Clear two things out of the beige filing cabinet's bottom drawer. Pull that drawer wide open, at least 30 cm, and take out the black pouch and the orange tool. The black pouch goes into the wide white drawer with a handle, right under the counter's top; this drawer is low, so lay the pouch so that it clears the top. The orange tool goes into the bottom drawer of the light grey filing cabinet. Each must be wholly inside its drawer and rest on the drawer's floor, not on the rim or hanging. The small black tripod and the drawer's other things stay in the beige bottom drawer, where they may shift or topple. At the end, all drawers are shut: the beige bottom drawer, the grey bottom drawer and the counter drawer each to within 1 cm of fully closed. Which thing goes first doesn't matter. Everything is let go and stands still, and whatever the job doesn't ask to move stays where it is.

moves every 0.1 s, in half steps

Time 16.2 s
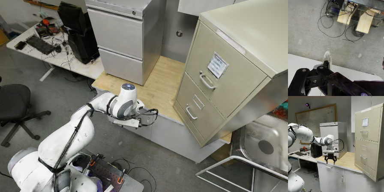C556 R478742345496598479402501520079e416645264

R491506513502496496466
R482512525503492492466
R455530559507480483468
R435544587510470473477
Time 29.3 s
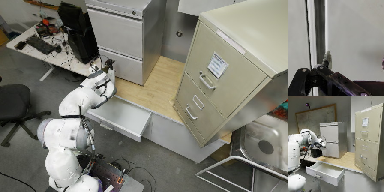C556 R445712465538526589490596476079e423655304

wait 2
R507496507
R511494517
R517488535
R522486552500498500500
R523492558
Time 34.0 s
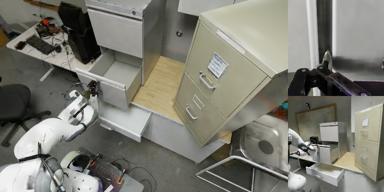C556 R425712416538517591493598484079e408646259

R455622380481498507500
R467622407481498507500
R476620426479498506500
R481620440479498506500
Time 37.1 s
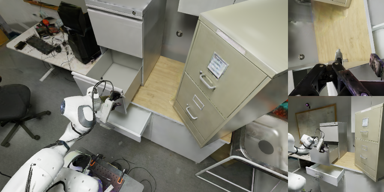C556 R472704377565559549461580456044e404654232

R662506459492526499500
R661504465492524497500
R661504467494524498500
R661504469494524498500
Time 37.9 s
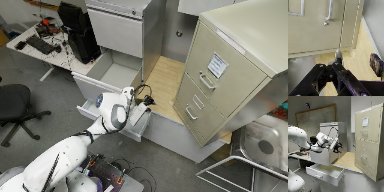C556 R519704366573562529448577464044e411647249

R658512481494522498500
R658520485494520498500
R655536494496518496500
R652550502496516494500
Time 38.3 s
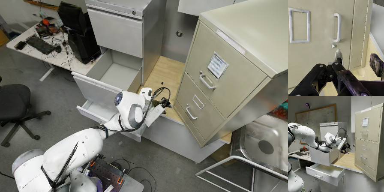C556 R542707363575563521445577469044e420646262

R638558509498514494500
R625560514500514494500
R595546516500512494500
R569532514500510494500
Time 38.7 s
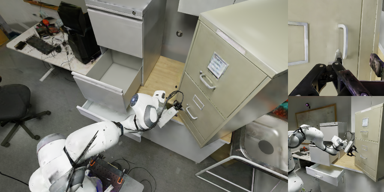C556 R559716364577562517444578471044e429647275

R539514509502506494500
R520502504502504496500
R506496496
R501494492
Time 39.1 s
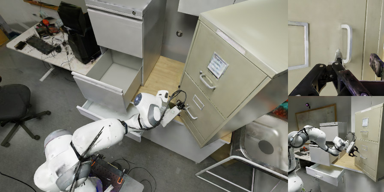C556 R563717366578561516445578471044e432648279

R499496492
R497498492
R497500492
R496500494
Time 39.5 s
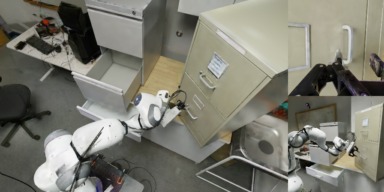C556 R564717365578560516445579472044e432648279

R494500494
R494500496
R494500496
R494500496
R494500496
R494502496
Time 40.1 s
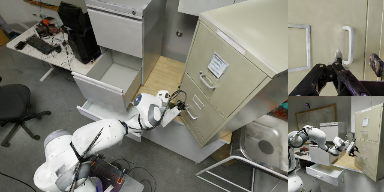C556 R564717365578560516445579473044e432648279

R494502496
R494502498
hold
hold
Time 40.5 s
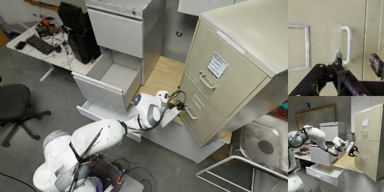C556 R563717365578560516445579473044e432648278

hold
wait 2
R508504503
R514510503
R531522509
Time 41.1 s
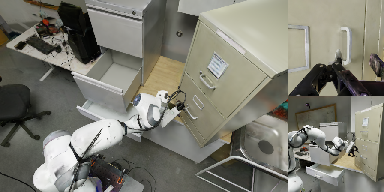C556 R563717364578560515445579473044e432648278

R549536516
R564546523
R578548532
R577544536
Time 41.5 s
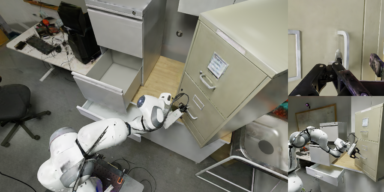C556 R568723364578561514444578472044e436650282

R575538538
R561526535
R550516532
R536508527
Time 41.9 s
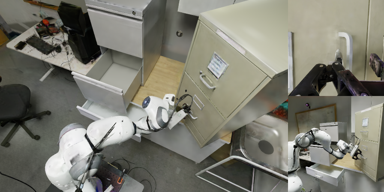C556 R574727366578561514444578471044e441652287

R528502524
R522500522
R520500520
R518500520506498498460
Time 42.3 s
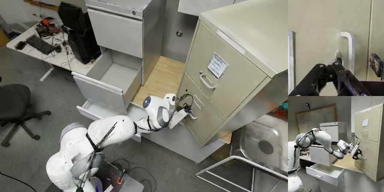C556 R575727366578561514445578471043e441653288

R518502520506498500460
R515502515504498500460
R511502511502498500467
R505500508498498500476
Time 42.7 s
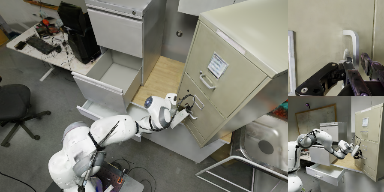C556 R577728368578560516444579474013e443654290

R500498504498498500485
R488492495498500500489
R481492492496500502489
R457492481494500504489
R432492468493500507490
R396492450489500511490
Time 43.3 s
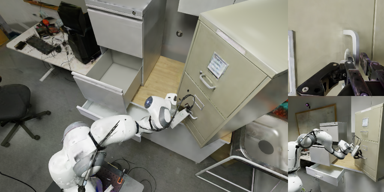C556 R577728368578561516444579473012e442654289

R357494430487502517490
R322494414484502521490
R297494401484502523490
R286494395484502525490
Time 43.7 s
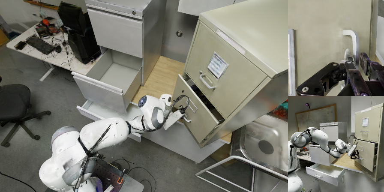C556 R564728362574566511439573470012e435649281

R280494392486500525490
R280494392486500523490
R282494392486498523490
R286494395486500521490
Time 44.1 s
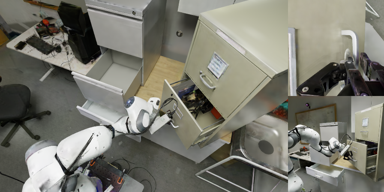C556 R545728352568573506432566467012e423646268

R290494395486500519490
R294494397485502513490
R296494397485504509490
R298492397486506501490
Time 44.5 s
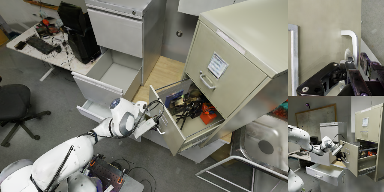C556 R521728340563578498427558464011e410647250

R301492400486508497490
R303492400487510491490
R307492402487512487490
R311492403487512485490
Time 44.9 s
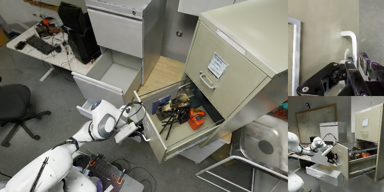C556 R498728329563576488426556464011e398653236

R317492405487512483490
R328494412489512481490
R340494417491510481490
R365494429493508483490
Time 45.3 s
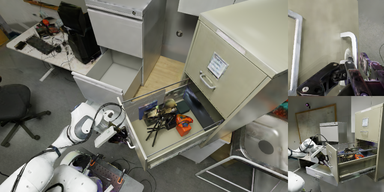C556 R477727318566571477426557464011e391661224

R387494439495506486490e495566415
R415494455497504488490e505550434
R439494465499504490490
R460494477501502492490
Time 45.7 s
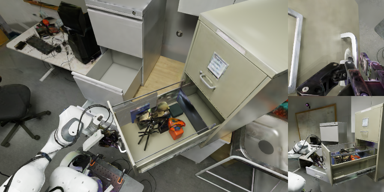C556 R467727313568568474427559464011e390667217

R471494482501502492490
R477494484501502492490
R479494486500502494490
R479494486500502494490
R479494486500502494490
R479494486500502494490
R479494486500502494490
R483496489500502494514
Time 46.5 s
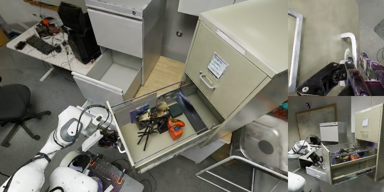C556 R466727313568568474428559464011e390667216

R487496491500502494513
R484488497500502494513
R486482499500502494506
R470466498502504494500
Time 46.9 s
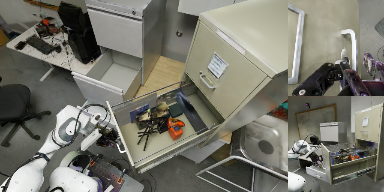C556 R464726315569568476428560464024e391667216

R452452498502506496500
R446438496508512499540
R448432492516516501540
R463428489526522506540
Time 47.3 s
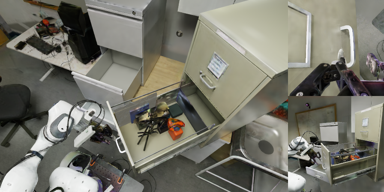C556 R458719317568570478427560468035e390667216

R471428484533526509540
R480428480539530511536
R486428477543532513528
R490428475545532514519e482534472
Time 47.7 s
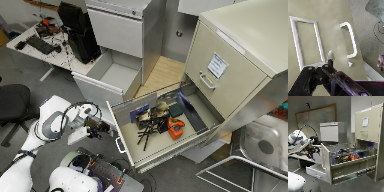C556 R454707320560579488420559491072e390670213

R490430475545532514511
R488430477543532515500
R488432477543534515500
R492432479541534515500
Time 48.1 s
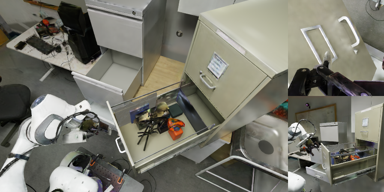C556 R452696320551586502415551515079e388673210

R494432479539536515500
R499432482537538515500
R503432484535540515500
R513430487533542515500
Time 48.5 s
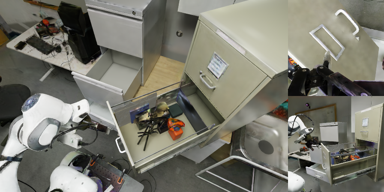C556 R452684320545588513416538538079e386674211

R519428489531542515500
R531424494527546514500
R538422499523548514500
R552424504517552515500
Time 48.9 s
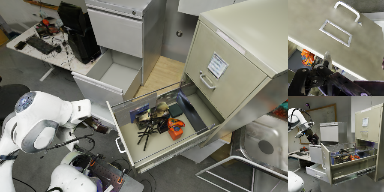C556 R457672321543588520424524560079e383671216

R561426509513552517500
R575438514509552517500
R583448515505552516500
R601468520501548516500
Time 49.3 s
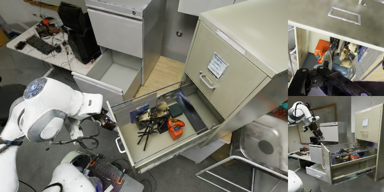C556 R469662324542589518439513578079e384662227

R613482523497546516500
R628498528493544513500
R642508533491542511500
R652512536489540509500
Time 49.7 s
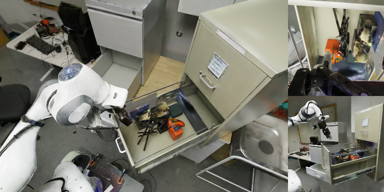C556 R488662329538592510455509589079e393652242

R658514535487540507500
R658512535488538505500
R658510535488538505500
R652516536488538505500
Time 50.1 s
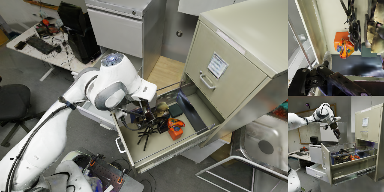C556 R512665335535594501471510595079e408646259

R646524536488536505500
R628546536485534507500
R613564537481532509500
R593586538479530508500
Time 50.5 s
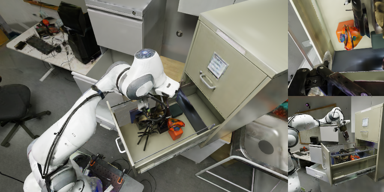C556 R532674343532594492485513598079e425646274

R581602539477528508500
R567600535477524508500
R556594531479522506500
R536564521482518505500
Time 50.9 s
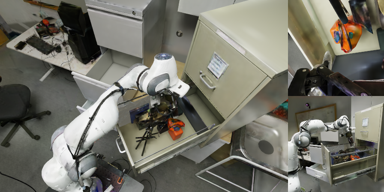C556 R544692350526595482495520598079e438651286

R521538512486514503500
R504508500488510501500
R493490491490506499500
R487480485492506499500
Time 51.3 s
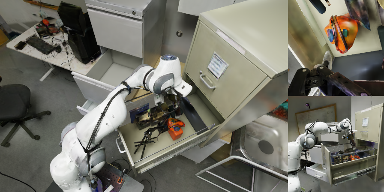C556 R548698353525594478498523597079e443654291

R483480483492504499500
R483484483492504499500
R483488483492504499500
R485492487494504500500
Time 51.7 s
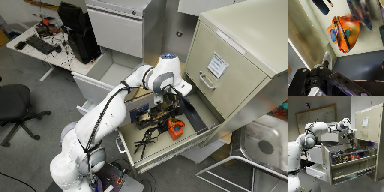C556 R547696352525594476499525597079e443655291

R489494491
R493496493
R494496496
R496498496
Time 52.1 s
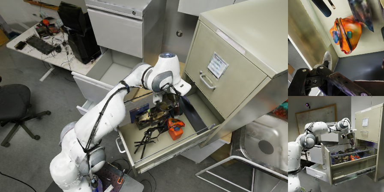C556 R546695351524594475500526597079e443654291

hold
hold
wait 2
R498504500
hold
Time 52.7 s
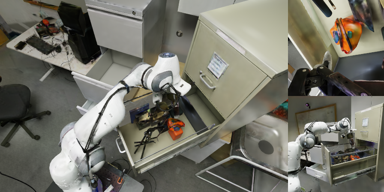C556 R546695351525594475500526597079e443654291

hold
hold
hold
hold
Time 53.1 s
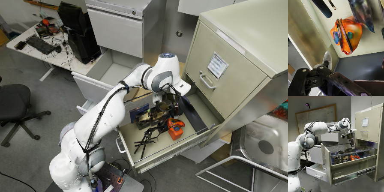C556 R545695351524594474500526596079e442654291

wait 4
R504508500498500500500
R506514496496500500500
R511534491490500501500
R517552487484500501500
R523568484480500502500
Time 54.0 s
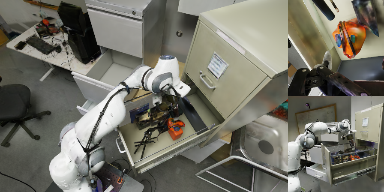C556 R545700349523593470500531595079e443654291

R527576484478500502500
R529576486478500502500
R529570484480500500500
R529562484482500501500
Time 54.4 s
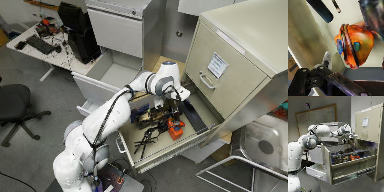C556 R548711346521589460499541591079e445657294

R527554484482502501500
R523542484484502499500
R521534488486502499500
R517524491490500499500
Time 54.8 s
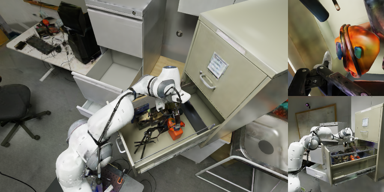C556 R550717343521586454499547588079e447658296

R515514493492500499500
R512508495494500500460
R510504497496500498460
R510502499496500500460
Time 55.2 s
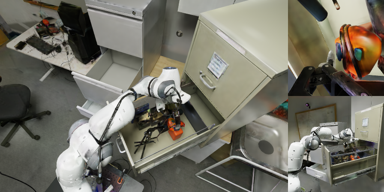C556 R550719343521585452499549587063e448659296

R510502501496500500460
R510500499498500500460
R510502499498500500460
R510502501498500500460
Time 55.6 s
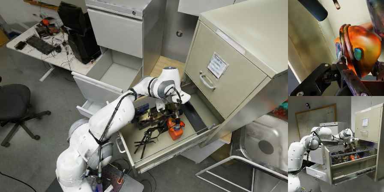C556 R550719342521585452499550587030e448659296

R508500501498500500468
R508504503498500500473
R508504503500500500473
R508502501500500500473
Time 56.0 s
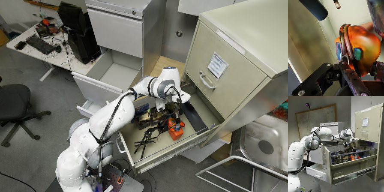C556 R551718342521585451499550586027e448659297

R508502501
R506504502
R504504502
R504504502
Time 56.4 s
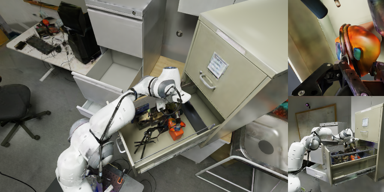C556 R551718342521584451500550586027e448659297

R504504502
R502504502
R502504502
R502504502
R502504502
R502504502
R502504502
R502504502
R506500496
R509498491
R518488475
R527478462
R532456454
